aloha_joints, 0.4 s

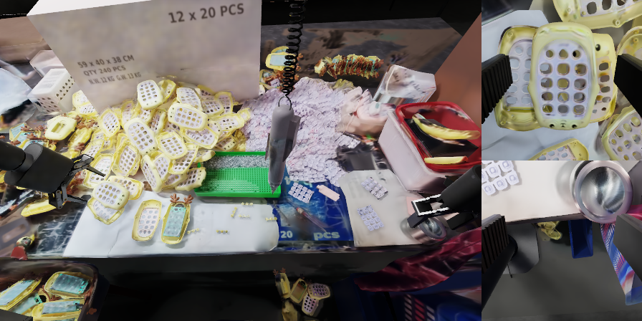R joints -58 62 88 -104 34 136 12, 444 -428 96, -5 -1 -100, -3 -100 1, 75. L joints -115 -90 100 -107 -7 118 -81, 540 408 63, 23 -7 -97, 90 -37 24, 73. Camera 262 -34 597, 57 5 -82, 4 -100 -4
[-2.005, -1.567, 1.749, -1.874, -0.122, 2.053, -1.420, 0.98, -1.007, 1.087, 1.537, -1.810, 0.592, 2.370, 0.216, 1.00]

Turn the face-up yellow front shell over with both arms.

[-2.003, -1.589, 1.726, -1.861, -0.095, 2.046, -1.387, 1.00, -1.007, 1.087, 1.537, -1.810, 0.592, 2.370, 0.216, 1.00]
